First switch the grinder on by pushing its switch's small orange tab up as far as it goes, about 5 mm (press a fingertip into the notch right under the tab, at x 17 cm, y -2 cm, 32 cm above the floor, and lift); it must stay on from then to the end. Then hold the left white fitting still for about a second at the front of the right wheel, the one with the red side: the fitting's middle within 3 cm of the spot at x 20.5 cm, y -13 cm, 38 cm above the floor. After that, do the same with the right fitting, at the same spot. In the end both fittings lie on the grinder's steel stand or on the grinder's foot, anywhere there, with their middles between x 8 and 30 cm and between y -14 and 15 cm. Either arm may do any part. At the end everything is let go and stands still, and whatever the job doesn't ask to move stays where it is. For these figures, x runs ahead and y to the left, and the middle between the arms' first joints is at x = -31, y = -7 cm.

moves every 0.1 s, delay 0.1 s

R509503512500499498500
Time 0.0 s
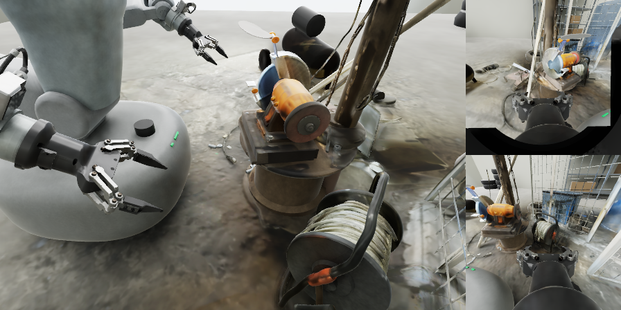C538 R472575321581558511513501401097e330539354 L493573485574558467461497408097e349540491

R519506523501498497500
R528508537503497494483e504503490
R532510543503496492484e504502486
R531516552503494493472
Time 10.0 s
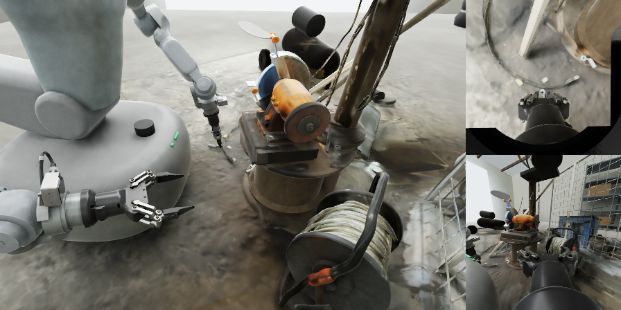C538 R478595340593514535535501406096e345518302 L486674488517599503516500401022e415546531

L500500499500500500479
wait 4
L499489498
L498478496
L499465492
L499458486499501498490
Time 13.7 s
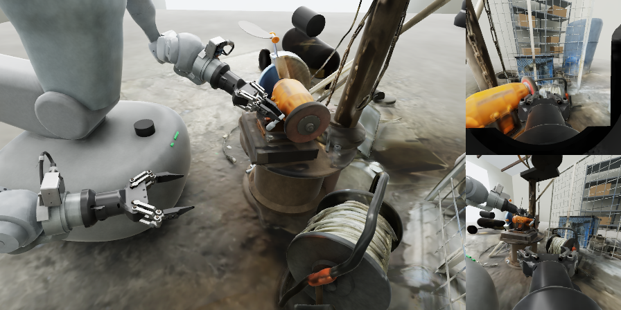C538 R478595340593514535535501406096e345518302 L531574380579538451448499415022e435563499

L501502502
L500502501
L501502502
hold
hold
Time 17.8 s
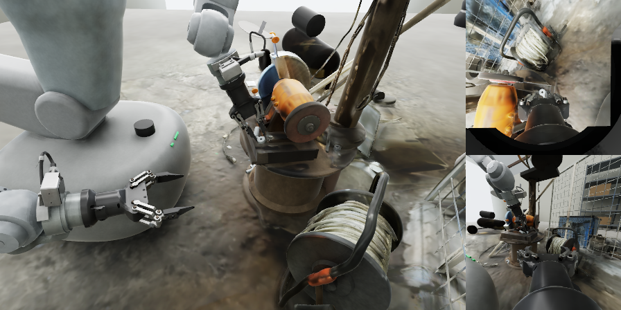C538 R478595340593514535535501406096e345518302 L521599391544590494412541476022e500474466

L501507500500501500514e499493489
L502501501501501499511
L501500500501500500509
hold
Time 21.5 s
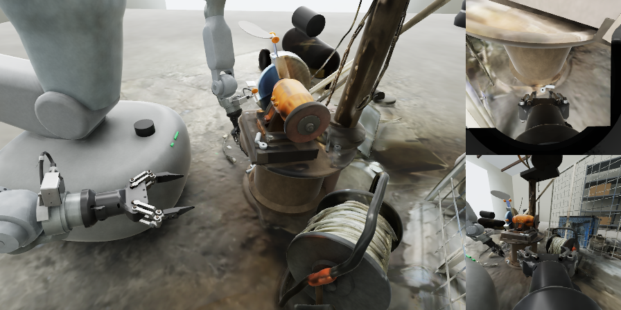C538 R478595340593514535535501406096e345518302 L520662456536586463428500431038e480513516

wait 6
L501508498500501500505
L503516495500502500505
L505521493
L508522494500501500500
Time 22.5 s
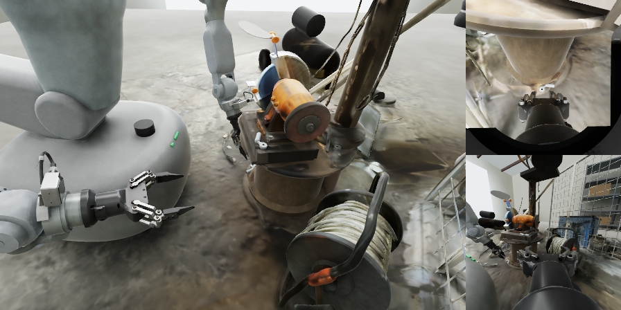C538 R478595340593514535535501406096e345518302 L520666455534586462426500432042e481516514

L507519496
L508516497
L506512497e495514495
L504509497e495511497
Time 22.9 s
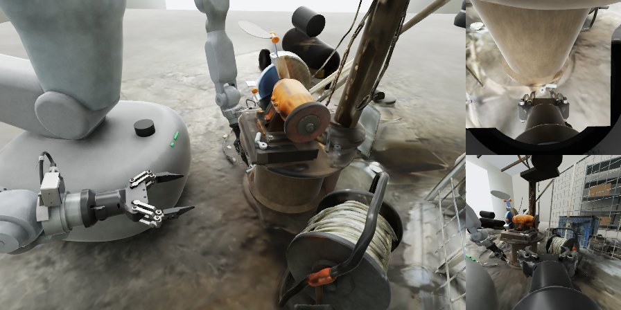C538 R478595340593514535535501406096e345518302 L522674453534586462426500433042e480523508

L503505499500500500460
L502501500500500500460
L501500499500500499471
L501500499500500500480
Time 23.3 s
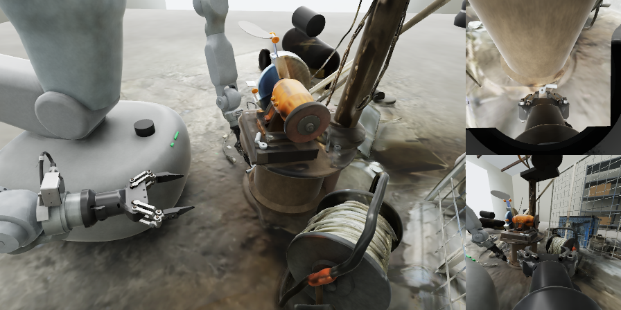C538 R478595340593514535535501406096e345518302 L523676453534586462426500433021e479525508

L500500499500500500480
L500499499500500500480
hold
hold
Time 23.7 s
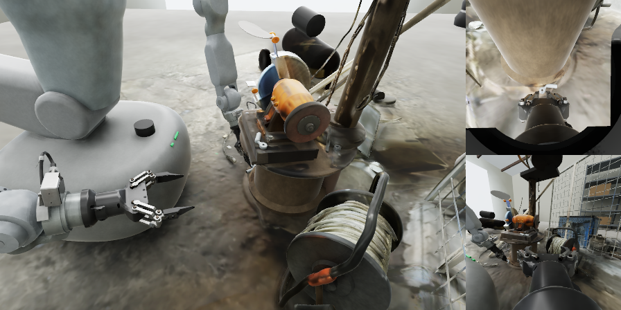C538 R478595340593514535535501406096e345518302 L522676453534586462426500433021e479525508

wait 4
L497490502
L494479503
L486467502499499500490
L478461498498499499490
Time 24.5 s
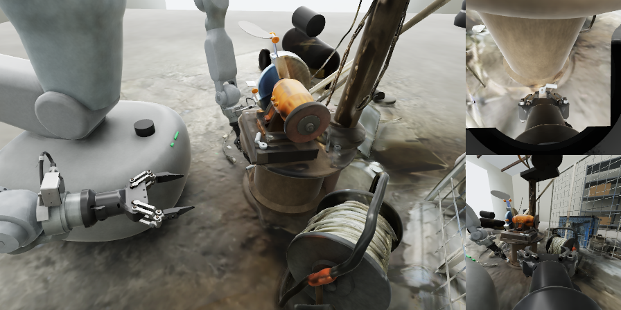C538 R478595340593514535535501406096e345518302 L522670454535586463426501433021e479520512

L469456489497498499490e486475535
L464453483496496498490e480479535
L463451474495495497490
L463452470495495496490
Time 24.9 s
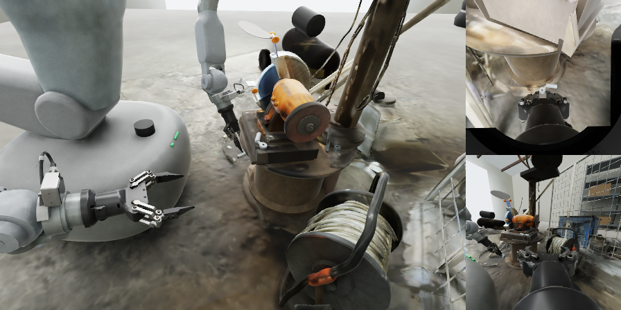C538 R478595340593514535535501406096e345518302 L511652451540584463429502429021e475511525

L466452466494495496490
L467453466494494496490e483501515
L477452462494494496490e486506511
L481453460494493496490
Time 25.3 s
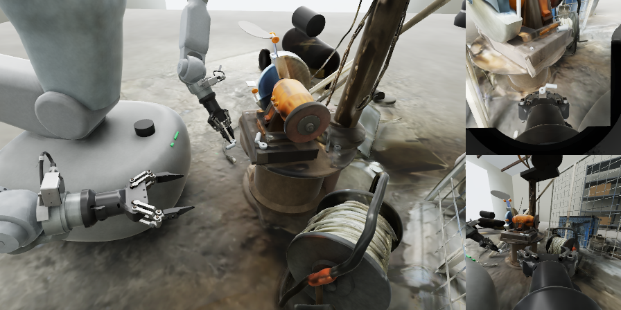C538 R478595340593514535535501406096e345518302 L499633440550578462436503423021e470508530

L494451458494493495490
L497453455494494496490
L508454455494494495490e507516485
L513457455494495495490e508519482
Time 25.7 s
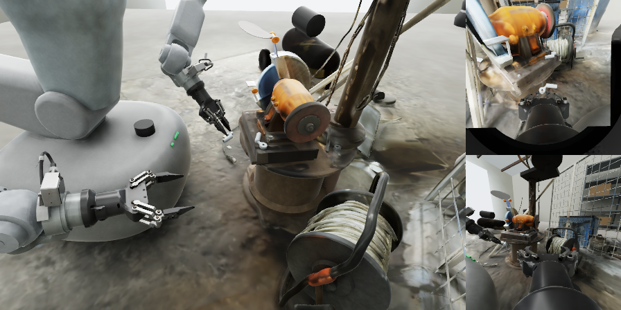C538 R478595340593514535535501406096e345518302 L498614424559571462445502417021e472512527

L518459458495494495490
L521459458496495496490
L525461458496496496490
L532460459496496495490e514512472
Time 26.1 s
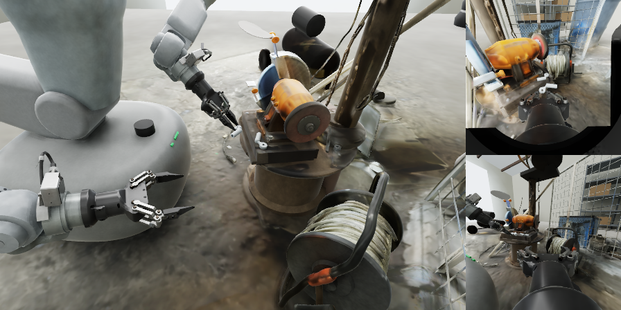C538 R478595340593514535535501406096e345518302 L505597406566565463451501413021e478517517

L535467464498497497490e511508476
L536472469
L537478477
L536484483
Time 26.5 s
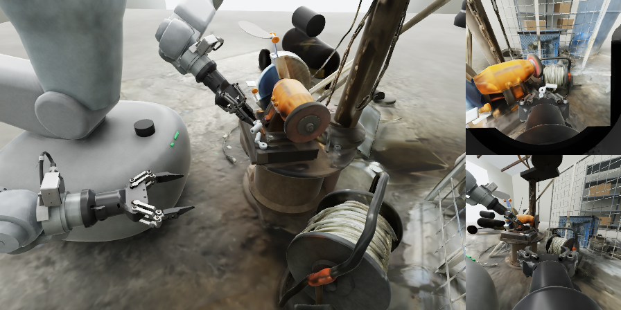C538 R478595340593514535535501406096e345518302 L518585392569563464454500411021e483519507

L528493492e502501495
L522496495e499504499
L511501499
L504501500
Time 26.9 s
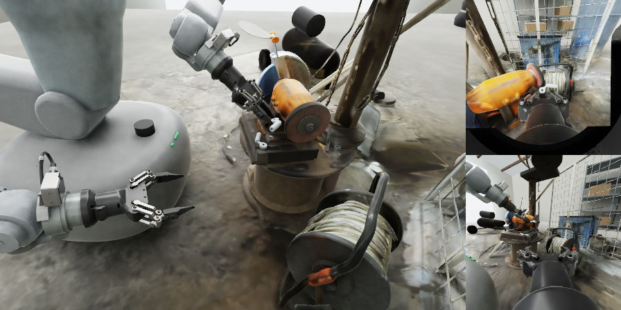C538 R478595340593514535535501406096e345518302 L528581388570562464454500411021e485518504

hold
hold
hold
hold
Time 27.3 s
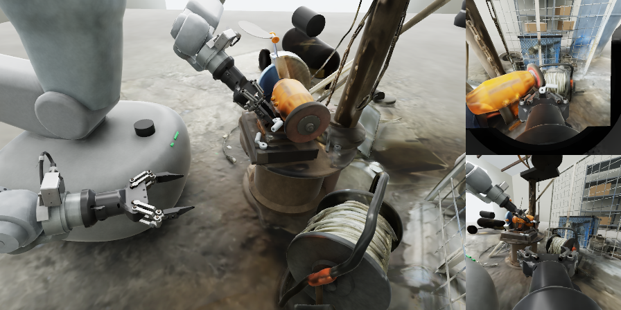C538 R478595340593514535535501406096e345518302 L529581388570562464454500411021e485518504

hold
hold
hold
hold
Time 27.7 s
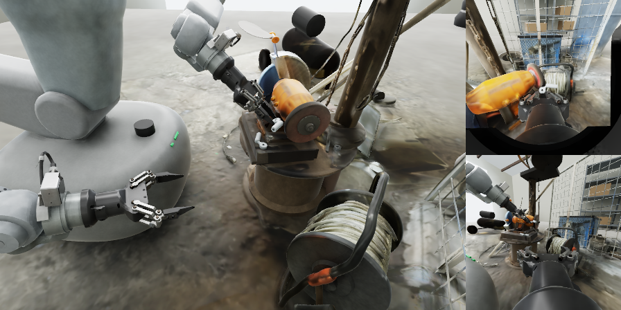C538 R478595340593514535535501406096e345518302 L529581388570562464454500411021e485518504

hold
hold
hold
hold
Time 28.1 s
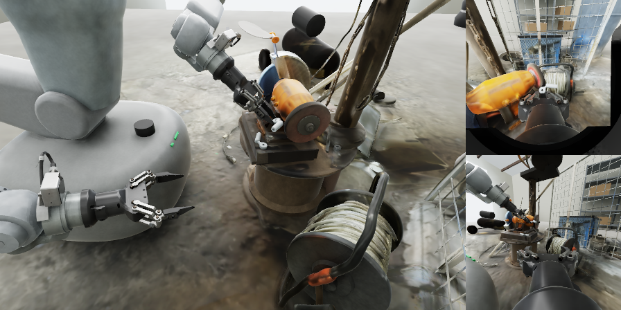C538 R478595340593514535535501406096e345518302 L529581388570562464454500411021e485518504

L494500499
L488500498
L484505503499499501490
L484511511500497501490
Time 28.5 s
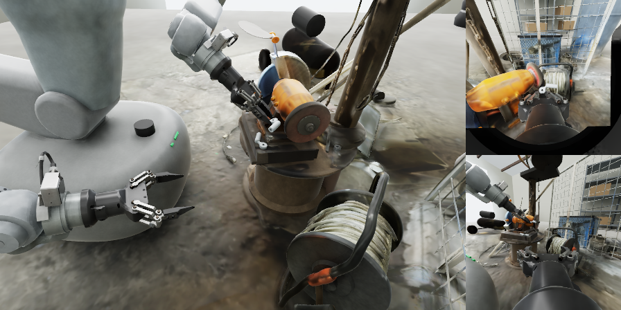C538 R478595340593514535535501406096e345518302 L526582388570562464455500411021e485520504

L484514522501494502490
L483514526501491502490
L483514533501488503490e484518509
L480515535501487504490e482520510
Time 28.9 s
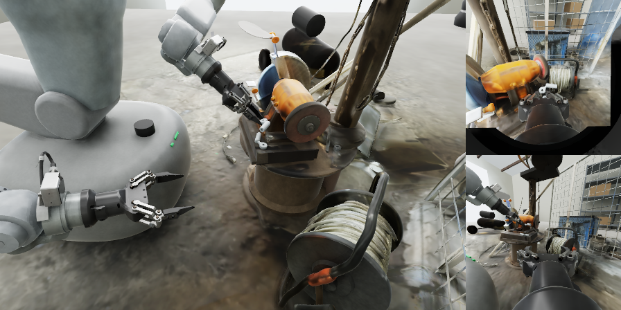C538 R478595340593514535535501406096e345518302 L520587397572564473465500406021e481523506

L484513537500486504490
L486512535500488503490
L492513531501491502490
L494514527501495502490
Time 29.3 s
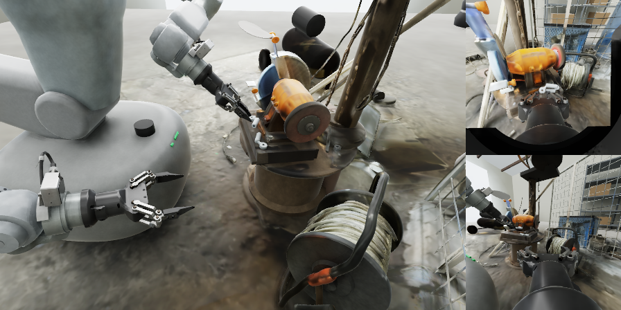C538 R478595340593514535535501406096e345518302 L514593412572568487483499402021e475529511

L498515521e483505517
L501516516e483506515
L503514509
L505510506
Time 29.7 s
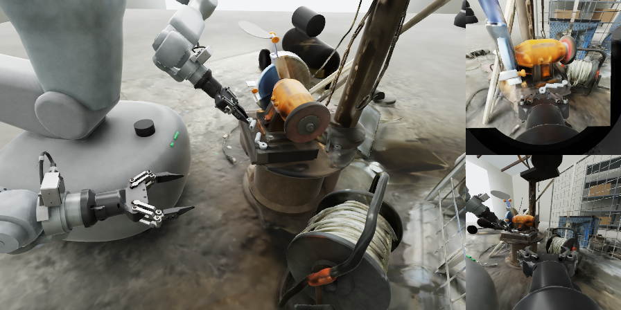C538 R478595340593514535535501406096e345518302 L514599419572569489485500401021e470531516

L503505502500499500514
L501502502500499500512
L500500501500500500510
hold
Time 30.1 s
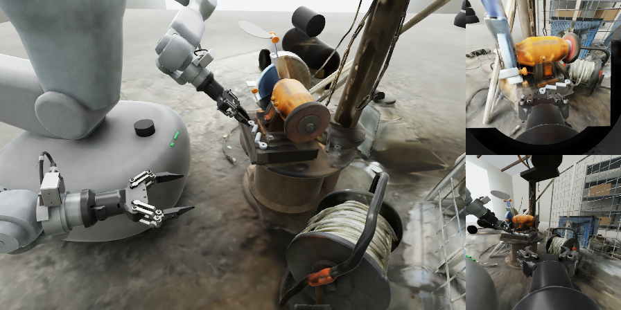C538 R478595340593514535535501406096e345518302 L515601420572569490486500401031e469531516

hold
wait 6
L498488498
L495477495
L484470496499505499526
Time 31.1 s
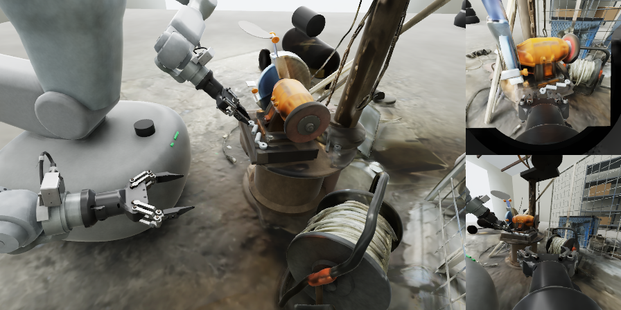C538 R478595340593514535535501406096e345518302 L514598420572569490486501401032e469530517

L473470499499511499526e486490523
L470481505499510501540e481492526
L472489505499507501540
L485495503500504500532
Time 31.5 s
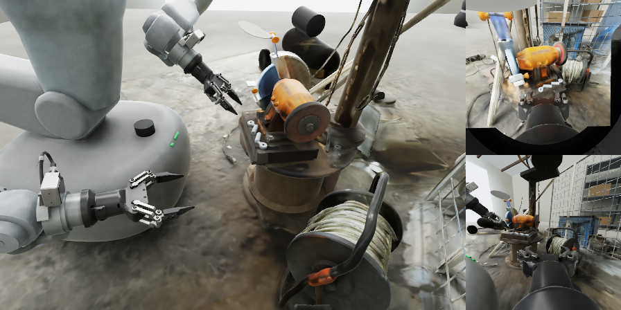C538 R478595340593514535535501406096e345518302 L505588421571568482475500403073e466527524

L493500500500502501515
hold
hold
hold
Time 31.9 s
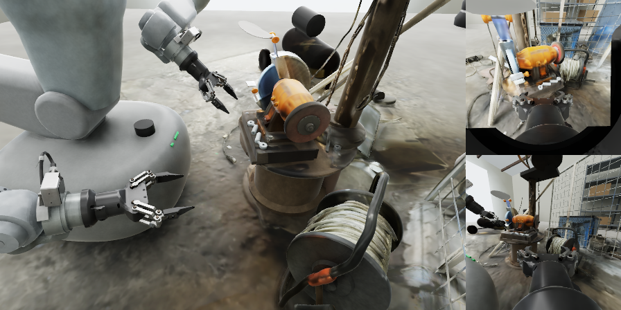C538 R478595340593514535535501406096e345518302 L502588422570568480472500404096e464526526

hold
hold
hold
hold
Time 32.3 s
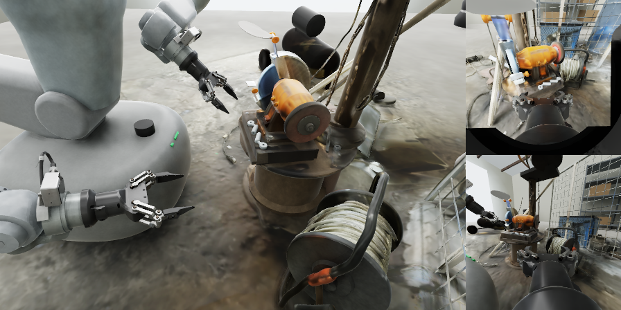C538 R478595340593514535535501406096e345518302 L502588422570569480472500404096e464526526

hold
hold
hold
hold
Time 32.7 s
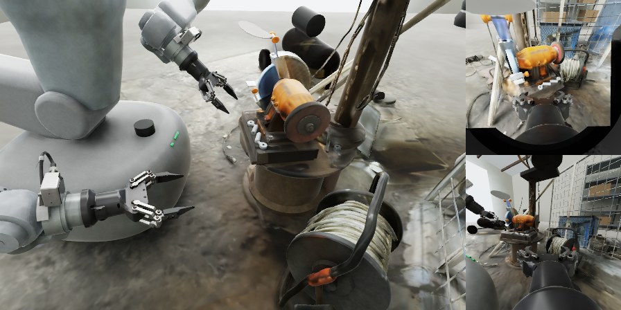C538 R478595340593514535535501406096e345518302 L502588422570569480472500404096e464526526

hold
hold
hold
hold
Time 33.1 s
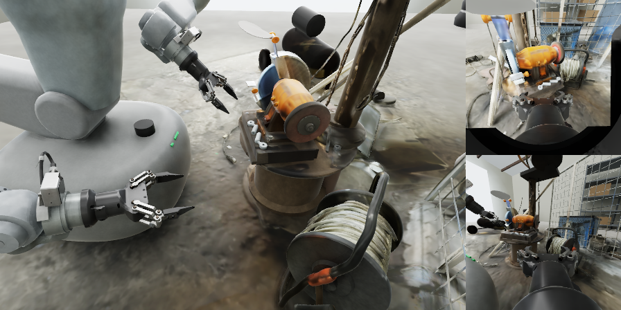C538 R478595340593514535535501406096e345518302 L502588422570569480472500404096e464526526

done
